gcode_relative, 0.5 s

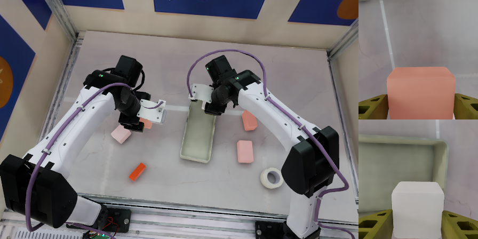R 417 -37 79, 25 18 -95, 97 -11 24, 41. L 319 188 139, 13 -23 -96, -98 12 -16, 61. Camera 40 59 802, 38 2 -92, 8 -100 1

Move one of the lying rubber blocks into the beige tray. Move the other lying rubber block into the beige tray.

T1 G91 G1 X2.5 Y-3.6 Z-13.2 A0.0 B0.0 C0.0 S28.6
T2 G91 G1 X0.0 Y0.0 Z0.0 A0.0 B0.0 C0.0 S47.5
